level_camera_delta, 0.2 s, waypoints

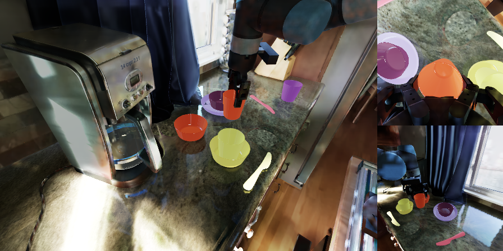R 147 284 535, 0 99 13, 7 13 -99, 73. Camera 429, -1 60 80, 100 1 0

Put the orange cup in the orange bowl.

R391490495500486499460
